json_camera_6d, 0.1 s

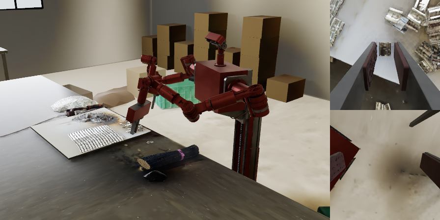R -126 -34 2303, -19 96 23, -84 -28 48, 94. L -172 116 1874, -25 85 46, 47 -30 83, 21. Camera 768, 0 -94 -34
{"right": {"position": [-0.126, -0.034, 2.303], "rotation": [-0.518, 0.102, -0.850, -0.835, -0.276, 0.476], "gripper": 0.094}, "left": {"position": [-0.172, 0.116, 1.874], "rotation": [-0.844, -0.424, 0.327, 0.473, -0.303, 0.827], "gripper": 0.021}}

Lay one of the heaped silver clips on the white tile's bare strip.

{"right": {"position": [-0.126, -0.034, 2.303], "rotation": [-0.517, 0.102, -0.850, -0.835, -0.277, 0.475], "gripper": 0.094}, "left": {"position": [-0.170, 0.113, 1.871], "rotation": [-0.869, -0.402, 0.288, 0.427, -0.317, 0.847], "gripper": 0.022}}
